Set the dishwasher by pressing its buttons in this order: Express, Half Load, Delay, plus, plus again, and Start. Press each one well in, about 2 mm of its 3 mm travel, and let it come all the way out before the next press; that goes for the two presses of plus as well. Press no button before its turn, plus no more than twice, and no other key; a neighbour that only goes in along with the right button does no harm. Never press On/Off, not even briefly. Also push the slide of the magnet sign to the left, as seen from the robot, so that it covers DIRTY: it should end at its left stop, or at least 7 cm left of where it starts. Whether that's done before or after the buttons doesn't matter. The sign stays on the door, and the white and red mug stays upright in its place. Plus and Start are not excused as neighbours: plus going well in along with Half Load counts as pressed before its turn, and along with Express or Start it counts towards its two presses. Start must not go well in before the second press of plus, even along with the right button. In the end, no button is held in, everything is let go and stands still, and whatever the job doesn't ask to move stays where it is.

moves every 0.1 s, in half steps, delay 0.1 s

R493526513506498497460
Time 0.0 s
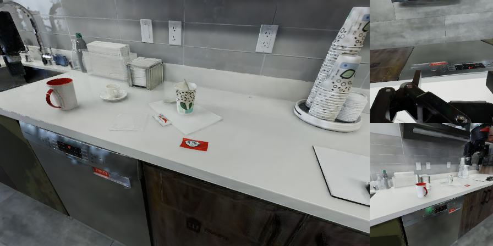C532 R414529339498600498411499545088e365448232

R485552527510494495460
R480568536514492494460
R473582540517492494460
R472586545518492495460
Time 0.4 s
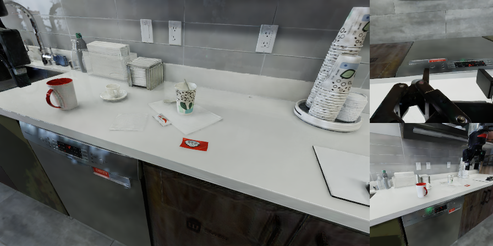C532 R413537343501600503409500542058e365448233

R472580542518492495460
R474582542518492495460
R474582542521492495460
R476580540520492497469
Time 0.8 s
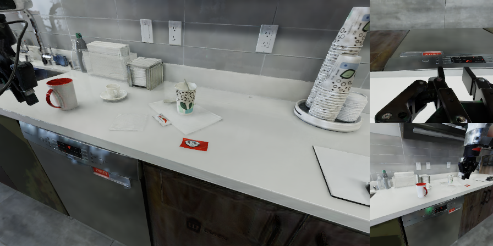C532 R410549349504599512408500538022e367447235

R476582540518492495479
R477584542518490495488
R480582542518490495500
R481586540517490497500
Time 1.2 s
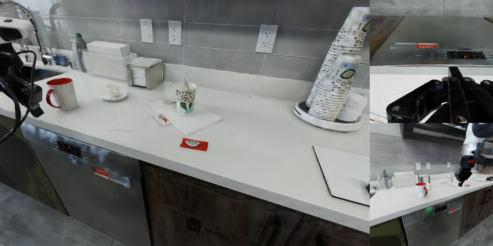C532 R407561354507598521406500535001e369445242

R484588537517490497500
R486584536517492497500
R490562529513494498500
R492554523510494498500
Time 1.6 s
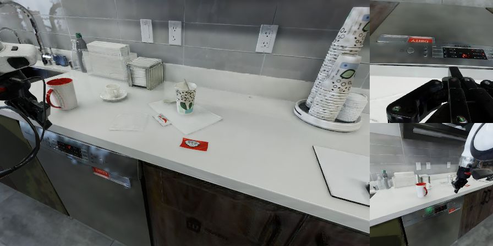C532 R405573359509595529405499531001e374443253

R495544523510494498500
R496540521508494497500
R498536517508494497500
R498532514507494498500
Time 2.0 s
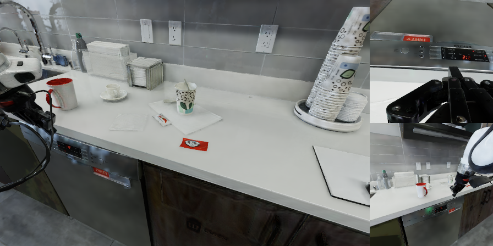C532 R405579361509594532404499530001e376442261

R498526511507496498500
R499522510507496498500
R502520510506496497500
R502518510506496497500
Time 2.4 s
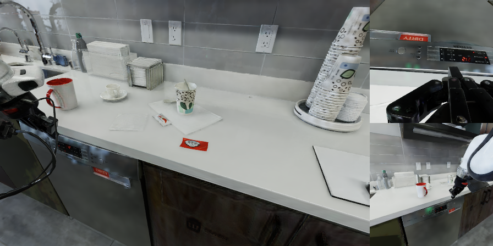C532 R404583363509593535404499528001e379443268

R503516508
R502510507
R502506504
R503500506
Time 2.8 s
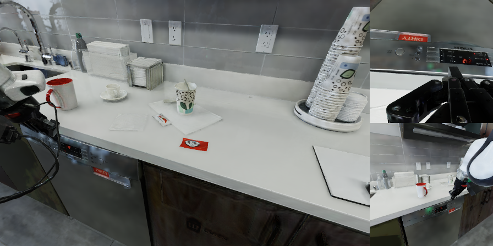C532 R404586363510593536404500527001e380443271

R503498506
R503496506
R503496506
R504498504
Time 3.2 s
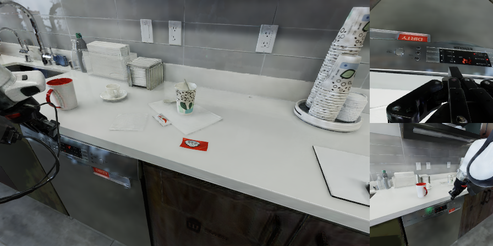C532 R404585363510593536404500527001e380443272

hold
hold
hold
hold
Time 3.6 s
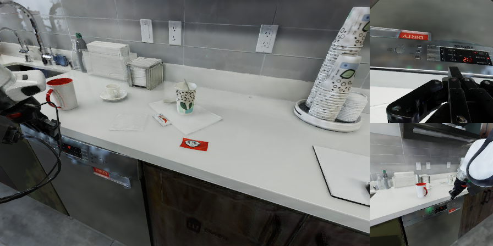C532 R405585364510592537404500526001e380443273

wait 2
R506528500500494497500
R511558500500488494500
R513570498498486493500
R516590498496484493500
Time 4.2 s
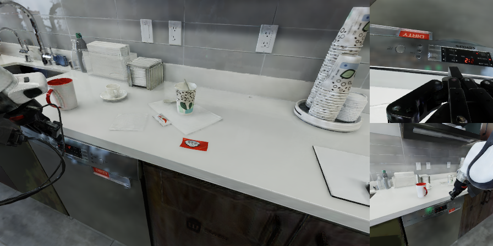C532 R406589364511592538403502523001e382445278

R514598505496480493500
R513586512497482494500
R516584524498482493500
R518578528498482493500
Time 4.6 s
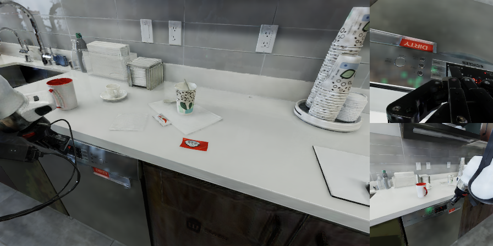C532 R407600363511592537401506516001e386450292

R518570531498482493500
R512560528498486496500
R509546528499490499500
R505534530500494500500
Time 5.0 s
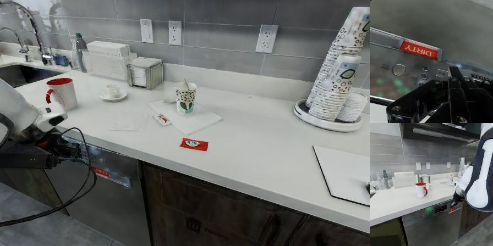C532 R410611366512592537401510508001e390457305

R505520530
R505510530
R502504524
R502500521
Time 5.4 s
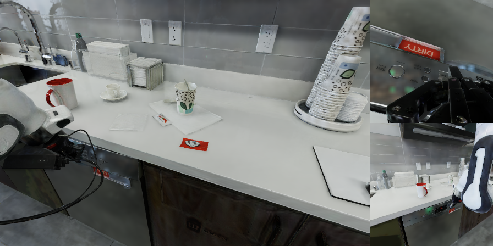C532 R412613369513592537401511508001e391460309

R501500520
R501500517
R502502516
R500504514
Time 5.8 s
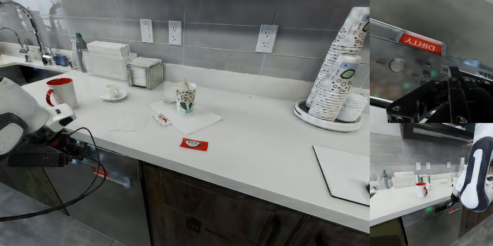C532 R412613371513591538401511507001e391461309

R500504511
R500504508
R499502507
R499502507
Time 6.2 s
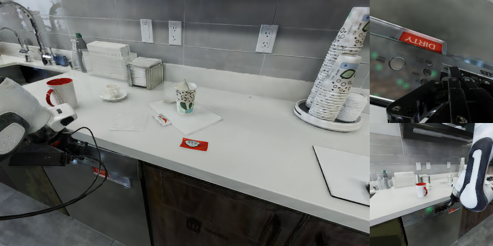C532 R412613372513591538401511507001e391461310

R499502507
R499502507
R500500508
R502498507
R502496507
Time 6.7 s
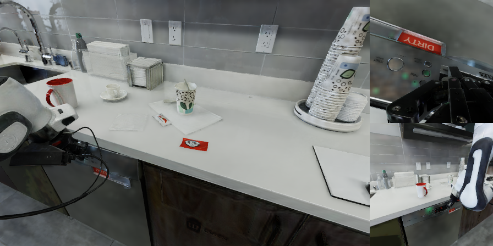C532 R412614372512592537401510505001e391461309

R502496507
R502494507
R502494507
R502494507
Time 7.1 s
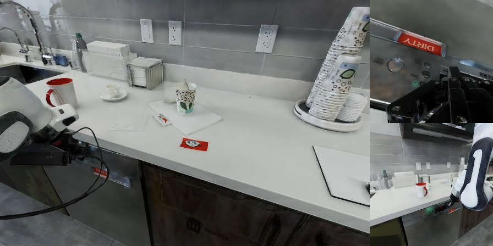C532 R412614372511592537401510506001e392461309

R491494483
R483494460
R454492465503500503500
R424490470503500506500
R414488477504500507500
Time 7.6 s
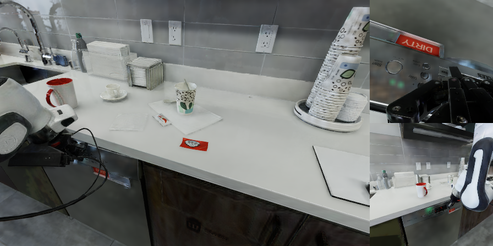C532 R410614371511592537401509506001e391461309

R403484489504500507500
R401482495504502507500
R412482494503502506500
R412480500503502506500
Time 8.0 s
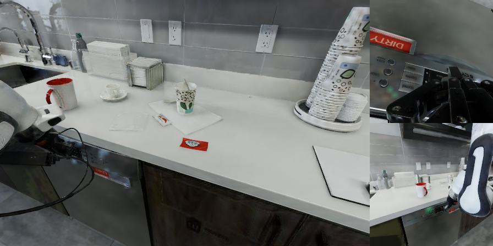C532 R396613374505592539400504505001e387461310

R414482504503502506500
R424484505503502506500
R421486511502502507500
R418488517502502507500
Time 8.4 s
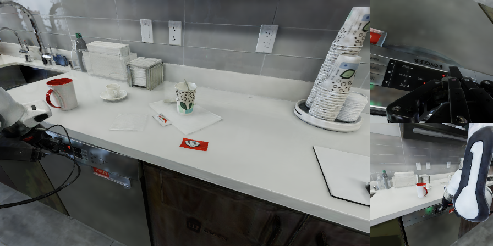C532 R385611378502591541400500505001e383460310

R427490514500502506500
R433492516499502504500
R441496516499502504500
R449500513
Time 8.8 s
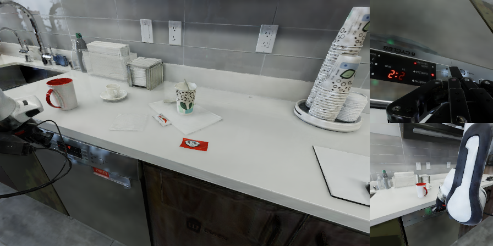C532 R375609383499590544400496505001e379460310

R458502510497504503500
R463506504
R473510494
R483512486
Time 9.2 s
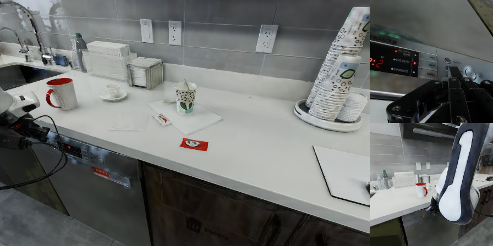C532 R369607389497589545400494506001e377460310

R489514479
R495516476
R495516476
R495514476
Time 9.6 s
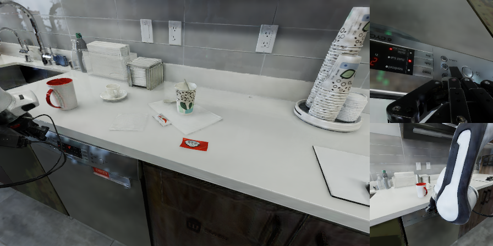C532 R369607389497590544400494506001e376461310

R495512479
R498508482
R504502493
R510498504
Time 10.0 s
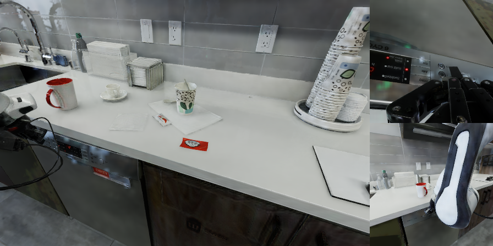C532 R367609387498590543400494507001e375461311

R512496508
R512496514
R509496520
R508496521
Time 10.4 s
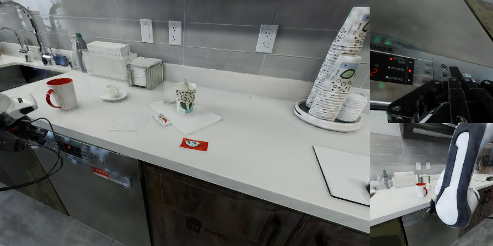C532 R368609387498590543400494508001e375461311

R506496522
R508498524
R508498521
R506500517
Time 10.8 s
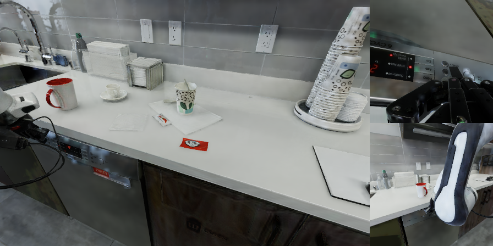C532 R369609389498590543401494508001e375461311

R506500514
R506500511
R506500511
R506500511
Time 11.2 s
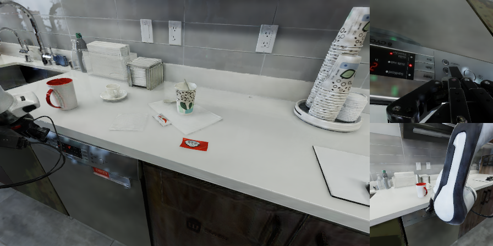C532 R369609389498590543400494508001e375461311

R505500510
R506500508
R504500507
R503500506
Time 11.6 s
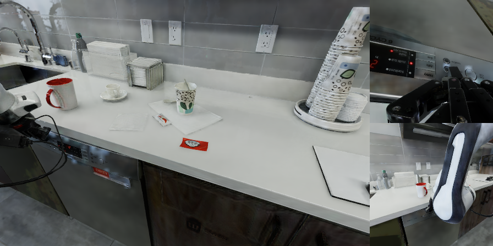C532 R369609390498591542400495507001e375461311

R503500506
R503500506
R503500506
R503500506
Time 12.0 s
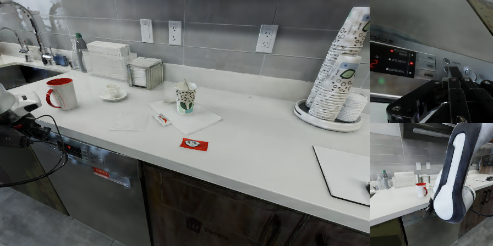C532 R369609390498591542400495506001e375461311

R503500506
R503500506
R503500506
R503500506
R494500480
R483500457
R509502440
R534502428500500497500
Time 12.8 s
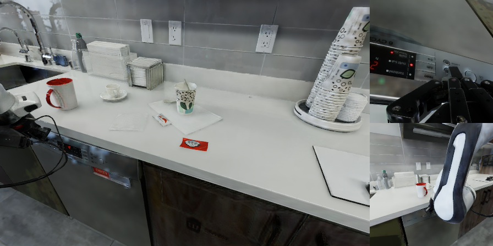C532 R369610388498591542400495506001e376461311

R560500424500500494500
R576498428500500492500
R580494432498500490500
R580490435498500490500
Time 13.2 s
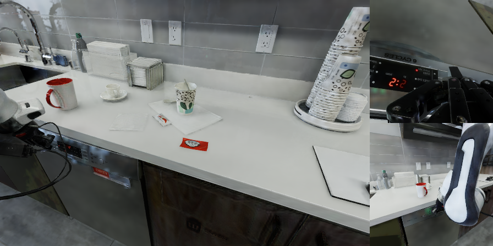C532 R380613380501592540400498507001e380461311

R579488439498498490500
R580486441500498492500
R579484442501498490500
R582484445501498490500
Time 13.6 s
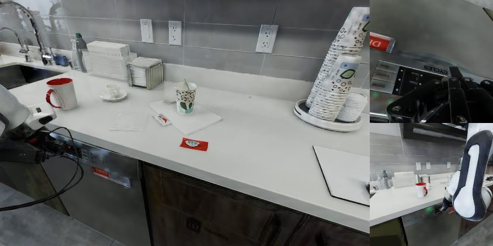C532 R394614374506592538400503507001e385461311

R579486448500498492500
R576486451500498492500
R579486459500500492500
R582488465500500492500
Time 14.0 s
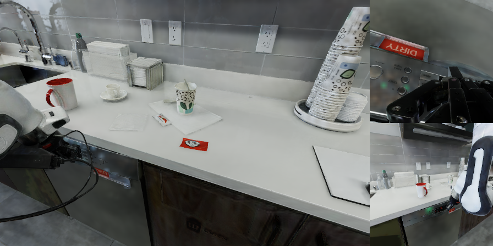C532 R407615370509593537401508507001e390461310

R580490471500498492500
R550490479501498493500
R522490488
R497492494
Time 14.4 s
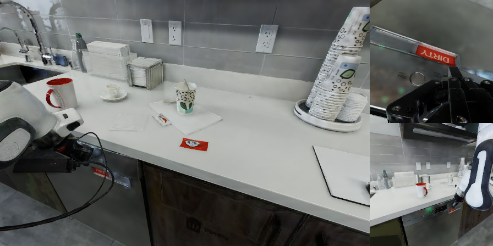C532 R420614366514592535401512507001e395461308

R486492498
R486492498
R486492498
R486492498
R487494496
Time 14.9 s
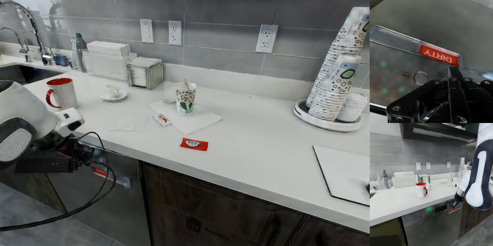C532 R420614366514592536401513506001e395461308

R492494500
R500496506
R505496513
R510496518
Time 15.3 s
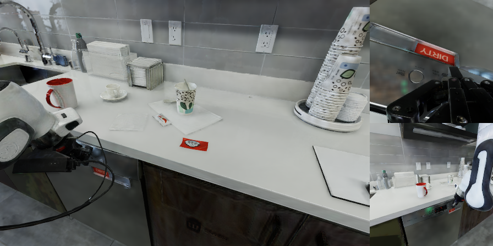C532 R418614366513592537401513505001e395461308

R512496525
R514496526
R512500525
R511502521
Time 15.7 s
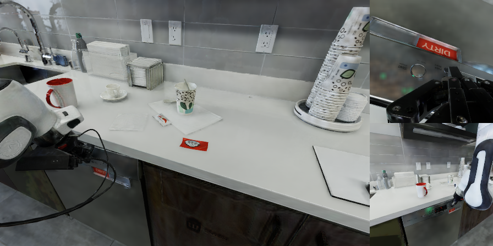C532 R419613369514591538401513505001e395461308

R510504518
R509504517
R500504492
R490504466
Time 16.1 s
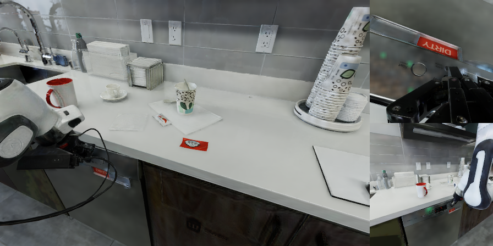C532 R419613369514592538401513505001e395461308

R489478462
R490450464
R498456487
R504470504
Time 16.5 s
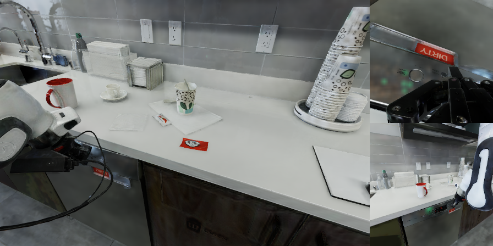C532 R418611366514591538401513505001e394460307

R507488510
R510498512496502502500
R512502517494502503500
R513502524496502502500
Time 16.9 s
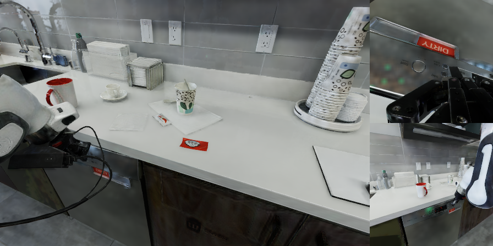C532 R418609367514591538401513505001e394458304

R515502525
R516502526496504502500
R515504522496504502500
R513506521494504503500
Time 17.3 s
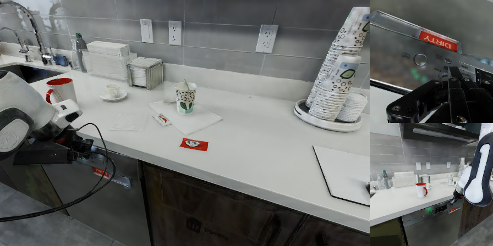C532 R419608370514591538401513505001e394458304

R512506517496504502500
R512506517
R503504491
R490504466
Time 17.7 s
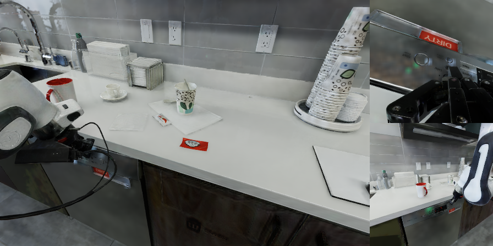C532 R420609370514592538401513505001e393458304

R489496459
R487484458
R497488480
R506496503
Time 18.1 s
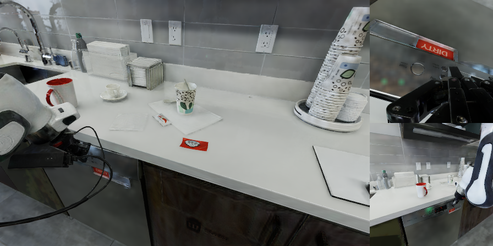C532 R418609365513592536401513504001e393457304

R510498515
R513500521
R516500526
R517502529
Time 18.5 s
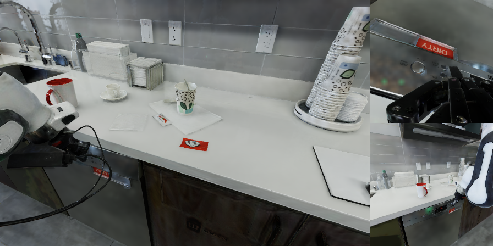C532 R418608367514592537401513504001e393457303

R518506528
R516508526
R516512524496504502500
R513512521494504503500
